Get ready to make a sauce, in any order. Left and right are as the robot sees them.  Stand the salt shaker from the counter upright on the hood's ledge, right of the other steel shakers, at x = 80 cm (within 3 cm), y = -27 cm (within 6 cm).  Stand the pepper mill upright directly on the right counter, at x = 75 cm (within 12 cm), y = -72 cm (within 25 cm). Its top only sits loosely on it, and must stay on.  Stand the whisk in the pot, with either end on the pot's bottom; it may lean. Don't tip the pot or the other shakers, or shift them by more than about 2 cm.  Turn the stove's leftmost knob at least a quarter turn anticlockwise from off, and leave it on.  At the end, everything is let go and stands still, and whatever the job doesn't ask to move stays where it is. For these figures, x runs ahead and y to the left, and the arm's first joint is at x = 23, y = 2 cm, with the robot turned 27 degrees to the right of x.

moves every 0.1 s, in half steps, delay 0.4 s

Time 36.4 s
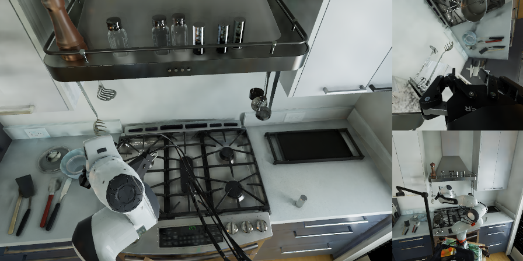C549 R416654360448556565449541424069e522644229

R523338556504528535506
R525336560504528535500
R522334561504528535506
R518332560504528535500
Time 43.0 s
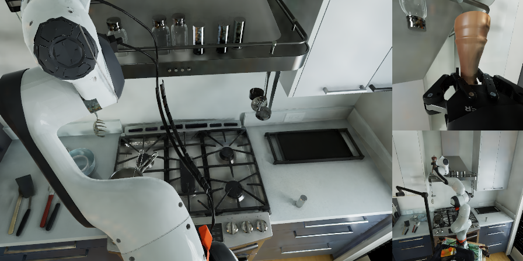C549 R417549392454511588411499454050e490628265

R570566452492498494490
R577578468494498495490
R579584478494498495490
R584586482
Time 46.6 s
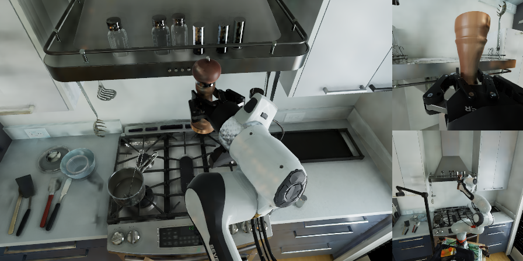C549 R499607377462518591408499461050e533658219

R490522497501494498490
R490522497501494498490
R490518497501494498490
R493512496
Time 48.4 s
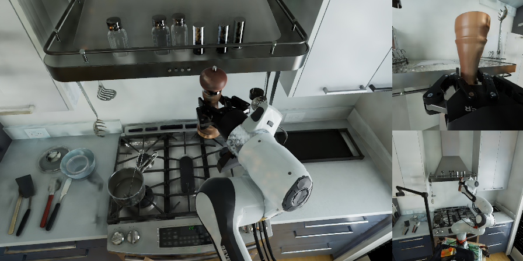C549 R504615379461517590408500460050e538662219

R571562505498510499490
R574562505498510499490e510528488
R576562507500510500490e513530490
R571558505500508500490
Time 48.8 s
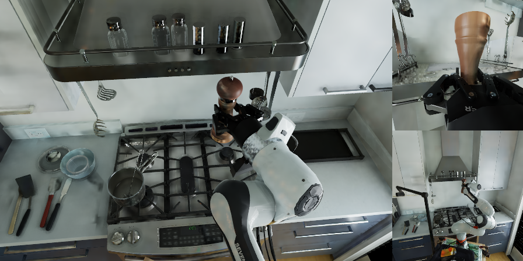C549 R516624381464517592407500464050e540666218

R570558504502506501490
R569556506502506501490
R566554506503506500490
R567554507503506500490
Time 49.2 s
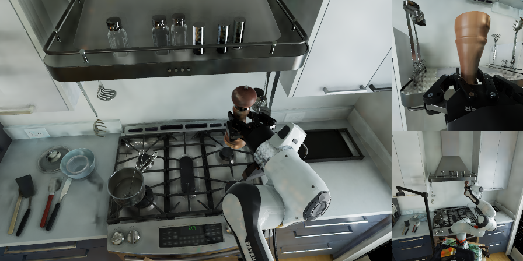C549 R527633383469519593405500469050e541668217

R567554507503506500490
R566552509502506501490
R566552509502506501490
R568552510502506501490
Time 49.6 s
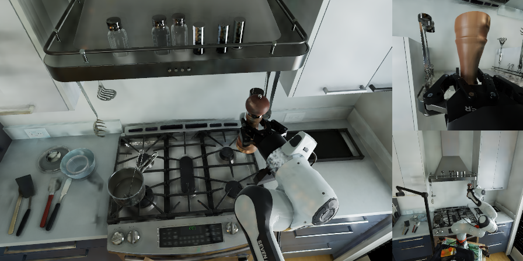C549 R538643385473519594404500472050e544671217

R565548510503506500490
R568548513503506500490
R571546513504506501490
R572544514504506501490e531534516
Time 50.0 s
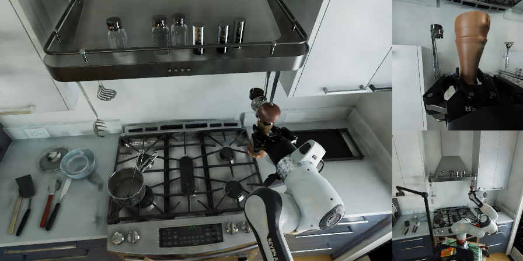C549 R549652387477519595403500476050e545674217

R574542515504506501490
R576542515503506503490
R574540515503506503490
R578542516503506500490
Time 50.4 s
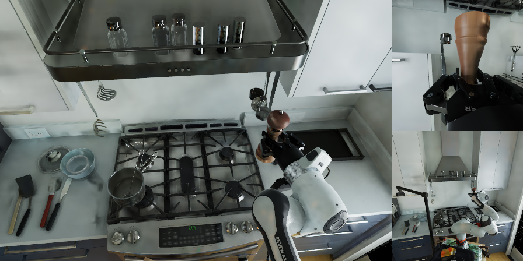C549 R559662389481519596402500480050e548676218

R579544515503506500490
R578542516503506500490
R579542515504506501490
R581542516504508501490
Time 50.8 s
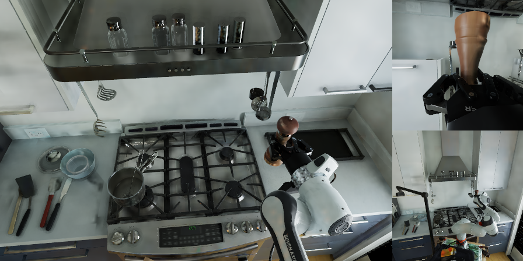C549 R570671391484519597401500484050e551679221

R578542516504508501490
R579544515503508500490e532548524
R581544516503506500490e531550526
R581540516504506501490
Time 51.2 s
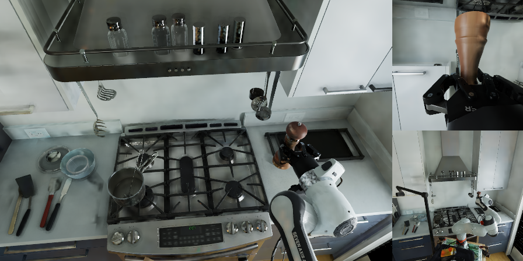C549 R580680393488519597401500487050e555683224

R584542516505508504490
R584542516504508501490
R581542516504508501490
R582542515504508501490
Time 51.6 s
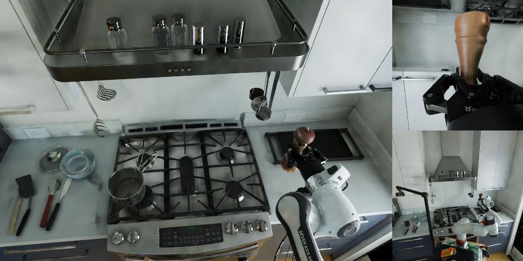C549 R591689396492520598400501491050e559687227

R585542514504508501490
R585542514503508500490
R586542516504508498490
R586544516504508498490
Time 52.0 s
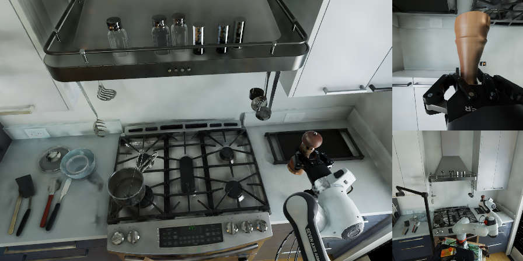C549 R602698398495520598400500495050e562693231

R585542514503508500490
R585544514504508501490
R588544514503508500490
R586542513503508500490
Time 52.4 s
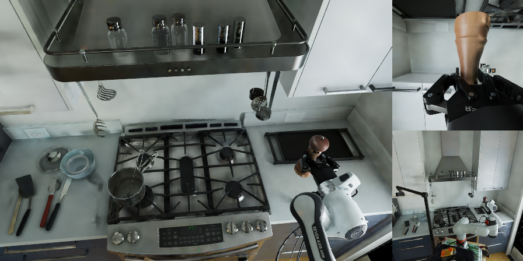C549 R612707400499520598400500499050e565699235

R586544513503508500490
R587546511503508500490
R585546512503508500490
R586546510503506500490e511532543
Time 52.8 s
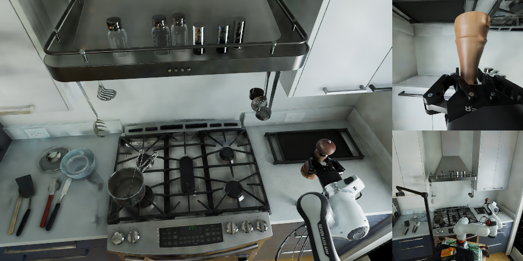C549 R623716403503519598400500503050e568705240

R587548511500506500490e510528547
R586544510500506500490
R587540511500506500490
R587542511502506501490
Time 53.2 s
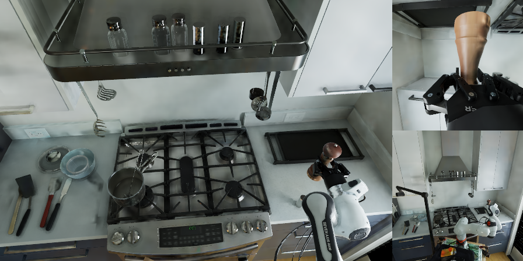C549 R634725405507518598400500508050e570711246

R586542510503506503490
R587542508503506503490e505518559
R590540508503506503490e504514564
R587534508503504503490
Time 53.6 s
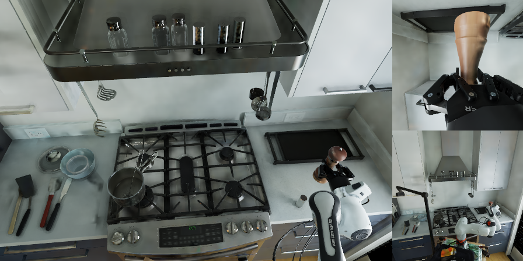C549 R645734408512519598401501512050e571717253

R583538507502504501490
R579542506503504503490
R567534504504504501490e496512560
R556540503506502502490
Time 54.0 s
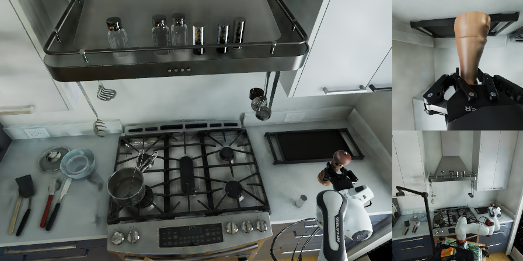C549 R655745410515519597401501515050e571722262

R544538501507502501490
R535528496
R526524494
R521516491
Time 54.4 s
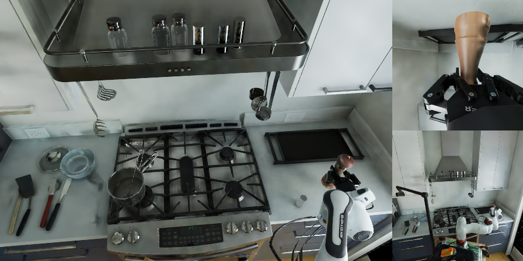C549 R663755412518520596402501518050e571725270

R518512491
R516508490
R515502492504498501490
R515492492506498502490
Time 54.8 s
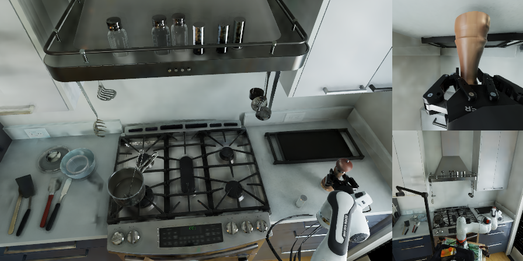C549 R666764413519520596402501520050e570727276

R514488493506496502490
R512488492507496501490e504478508
R512494492506498502490e504478511
R512500492
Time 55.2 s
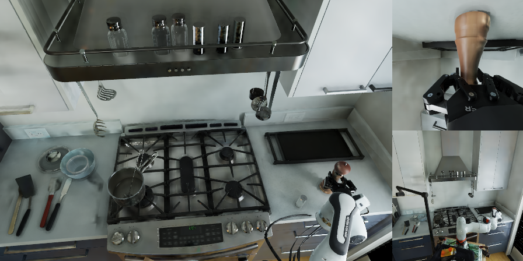C549 R667770412520521596402501520050e570727278

R512502492
R511502491
R511502491
R509502489e504480508
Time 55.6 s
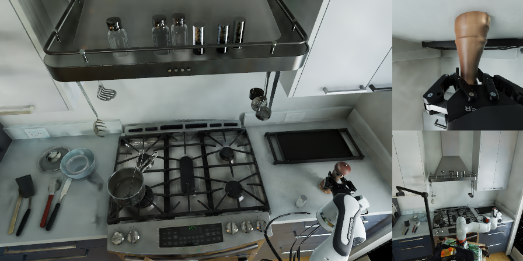C549 R667770412520517596402500520050e570727279

R509502489
R509502489
R509502489
R509502489
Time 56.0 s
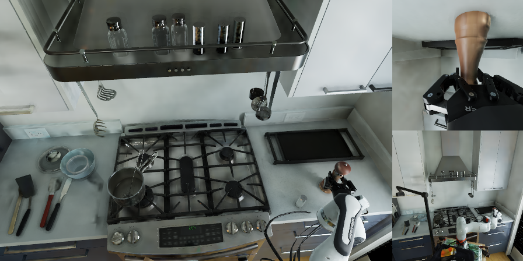C549 R667770413520517597402500520050e570727280

R509502489
R509502489
R508502491
R504502495
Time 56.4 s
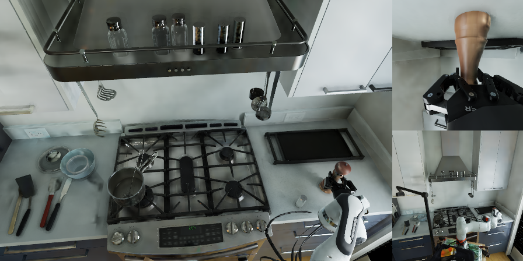C549 R667770413518517597402500519050e570725280

hold
hold
hold
R501502498500500500532
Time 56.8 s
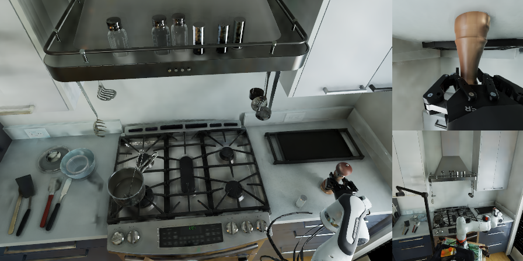C549 R668770412518518597402500518050e570724281

R501502498500500500532
R501502498500500500532
R500494503503500500525
R497480510506500500517
R497478510506500500508
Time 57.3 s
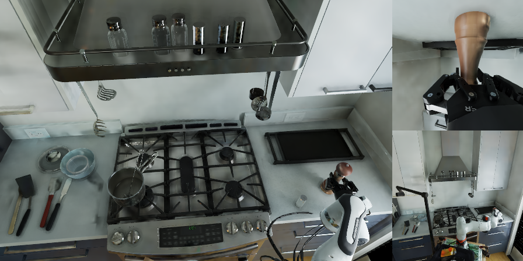C549 R669770411518518597402500518053e570724281

R497480510
R496486507
R497494503
hold
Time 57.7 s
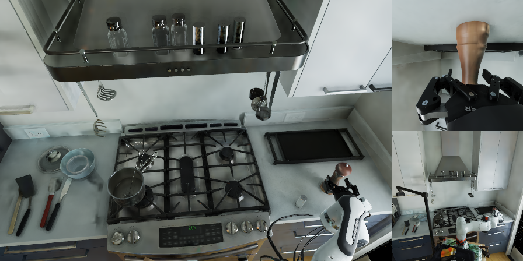C549 R669772410518520596402500519082e570724281

hold
R497502497
hold
R495494469
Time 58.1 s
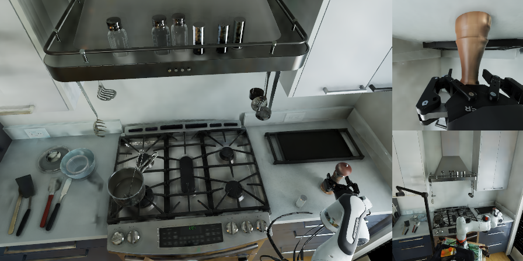C549 R669770412518518597402500519082e570724281

R490488444
R485484419
R478480405
R462482405496492499500e509448382
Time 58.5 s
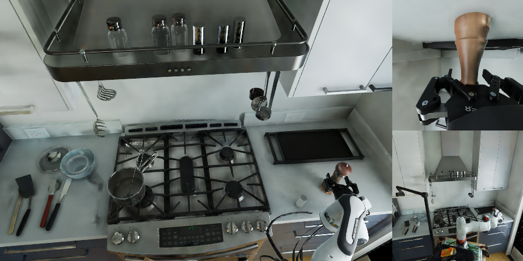C549 R669770412519518597402499519082e570725280

R447486411490488499500e505436389
R427500425484480500495
R412514433477474502495
R403524438475470502494
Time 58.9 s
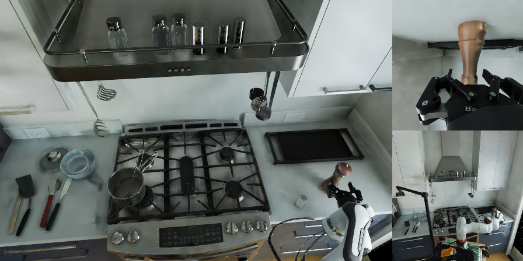C549 R669769401520516597402500520082e571724269

R400530439472468502500
R401530437471468504495
R404532434468468504500
R405532433468468504495
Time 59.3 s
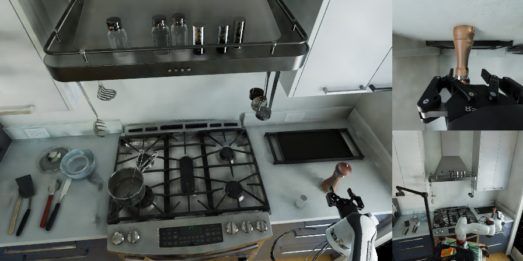C549 R662767391514518597401502514077e571718256

R405532430466468506500
R431528442472476505500
R436526443472478505500
R442526445475480505500
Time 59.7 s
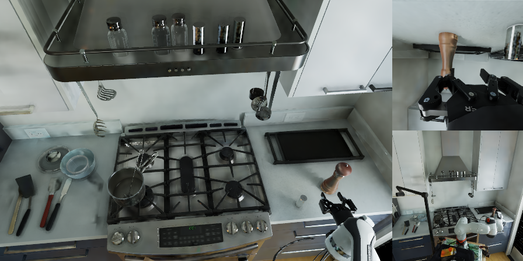C549 R649769385500526597400505499072e570710248

R443526446475480505500
R458522454478486505500
R464520456479488506494
R467518459479490506494
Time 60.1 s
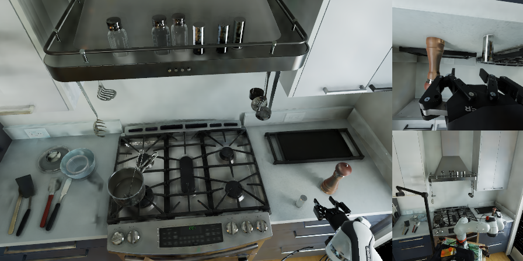C549 R639771380489534593401505486069e569702244

R470518459480490504495
R474518460482490506500
R476516461482492506500
R478516461482492506500
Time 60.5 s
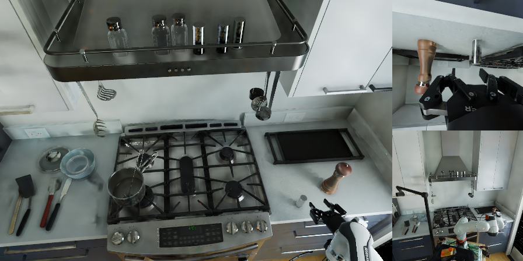C549 R633772377483539591402505479066e568698243

R477516462482492506500e492472494
R480516462483494504500e492474494
R486514467485496506500
R491510471488498505500
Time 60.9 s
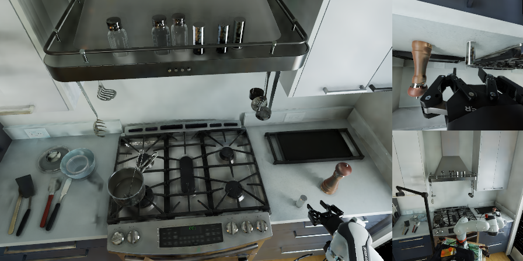C549 R629773375479541589403504475063e568695242

R494508474489498507500
R495508475489498507500
R497508476489498507500
R498508475488500505500
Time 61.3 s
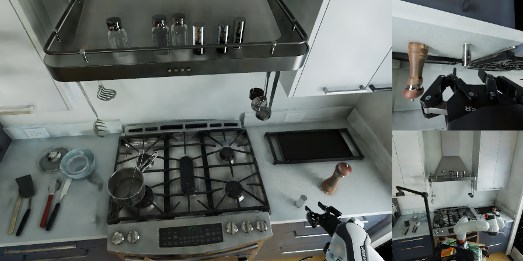C549 R627774373477544587404504473063e567694241

R501508477489500504500
R500506484492500504500
R499504492
R498504499
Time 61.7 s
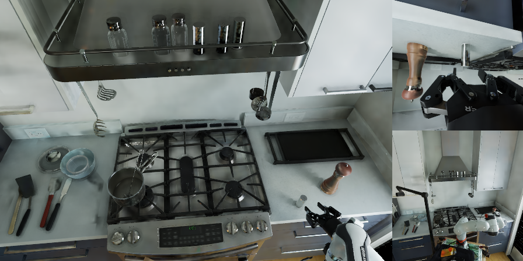C549 R627774372476544586404503472063e567694241

R497504503
R499502504
R500502506
R502500504
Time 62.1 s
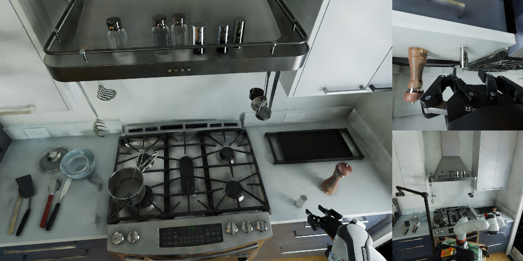C549 R627775369475547585404500472063e566692241

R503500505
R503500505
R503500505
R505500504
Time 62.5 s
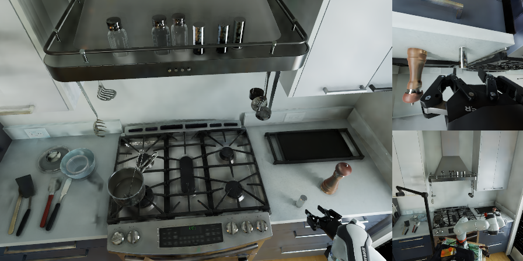C549 R626775370475548584404499472063e566691241

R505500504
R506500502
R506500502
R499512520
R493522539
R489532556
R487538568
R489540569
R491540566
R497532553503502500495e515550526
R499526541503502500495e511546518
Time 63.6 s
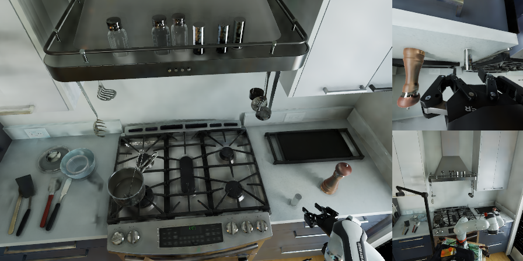C549 R624778374475548584404500471063e568692244

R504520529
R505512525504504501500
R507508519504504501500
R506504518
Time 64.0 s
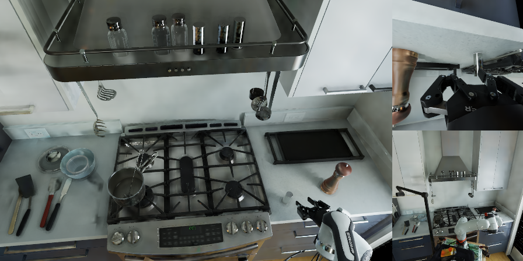C549 R621783384474549583404500470060e570696250

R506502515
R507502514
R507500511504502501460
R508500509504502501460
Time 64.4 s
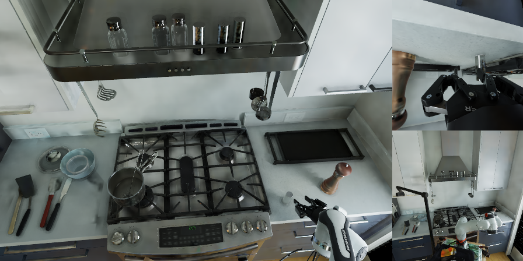C549 R620786386474549583404500471057e571699252

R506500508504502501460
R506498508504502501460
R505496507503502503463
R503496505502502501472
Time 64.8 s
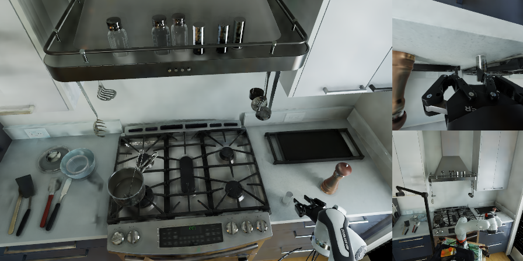C549 R620786387475549584404500471051e571700253

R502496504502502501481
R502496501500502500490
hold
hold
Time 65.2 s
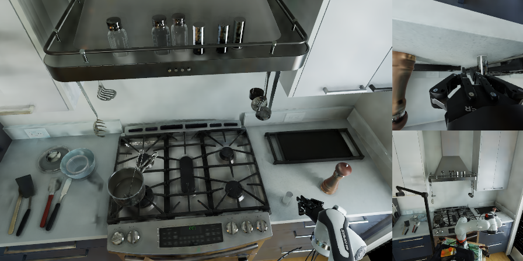C549 R621786388475548584404500471015e571702253

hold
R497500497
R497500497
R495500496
